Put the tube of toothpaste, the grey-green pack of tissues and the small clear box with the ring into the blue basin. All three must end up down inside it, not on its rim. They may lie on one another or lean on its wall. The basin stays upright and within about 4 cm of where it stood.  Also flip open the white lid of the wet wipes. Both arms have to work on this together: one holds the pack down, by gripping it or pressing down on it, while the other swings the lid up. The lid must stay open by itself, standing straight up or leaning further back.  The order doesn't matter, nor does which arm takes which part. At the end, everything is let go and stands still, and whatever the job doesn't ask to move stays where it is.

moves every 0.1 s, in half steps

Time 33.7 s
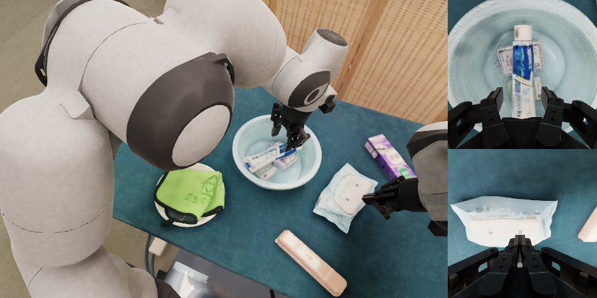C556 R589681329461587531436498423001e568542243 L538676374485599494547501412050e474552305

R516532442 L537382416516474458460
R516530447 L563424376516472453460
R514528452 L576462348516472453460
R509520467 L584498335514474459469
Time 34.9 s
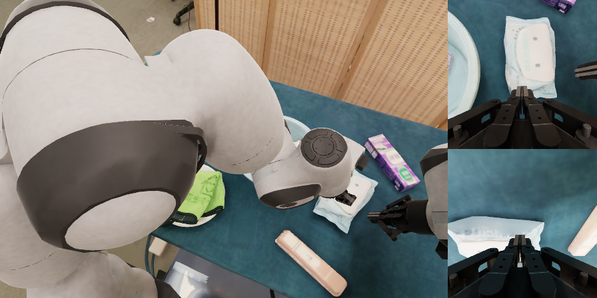C556 R592686319460586532436499423001e569542242 L566679332535592519572487432001e472546289

L525580517506488484499
L521552517507494490499
L519526518506496493499
L519508518506498493499
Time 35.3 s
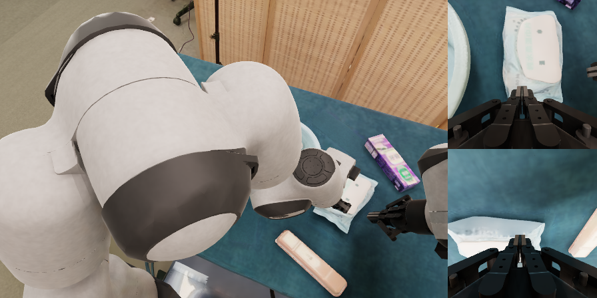C556 R592686320461587532437500423001e569542242 L567688332538590521573485434001e481551289

L518500520504498494499
L515500519505498496499
L513502518
L511506515
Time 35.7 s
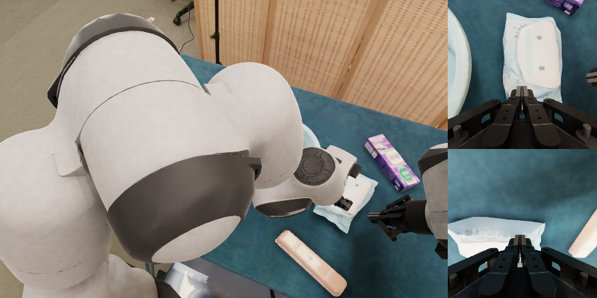C556 R592686320462587532436500423001e569542242 L568687334539589522573484434001e482551289

L508508507
L505508502
L503504501
hold
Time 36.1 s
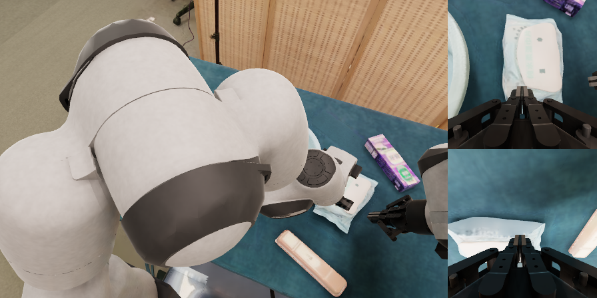C556 R592686320462587532436500423001e569542242 L569688334539589523574485434001e484553288

hold
L498496501
L497496499
L497496499
L497498499
L497498499
L497498499
L497498499
L497498499
L497498499
L497498499
L497498499
L497498499
L497498499
R496514502 L498508501
R495528502 L498518501
R493540503 L501528502
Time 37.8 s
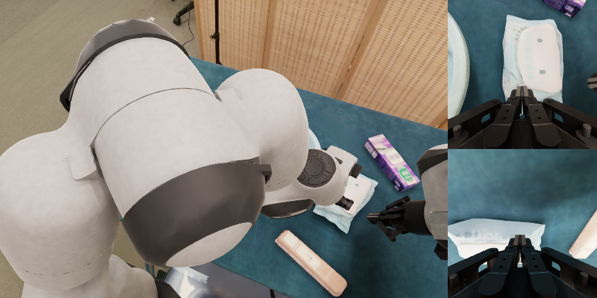C556 R592687319462587532436499423001e570542243 L569688334539589523574485434001e484553288

R490546507 L503538503
R489542509 L506542504
R490536511 L508544503
R493528514 L511542504
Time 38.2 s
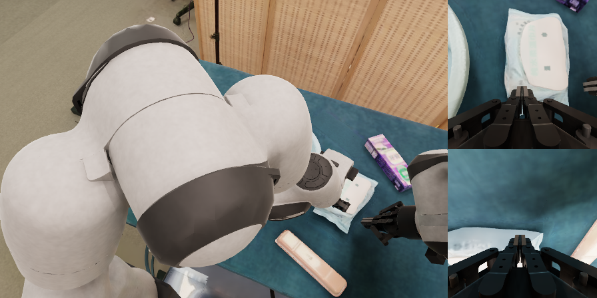C556 R590693319461587530435498424001e576544246 L568692334539589523574485434001e487554289

R497524517504496500499 L512540503
R500522520506496499499 L512542503
R500522520506496499499 L512544501
R500518520505498498499 L509546500
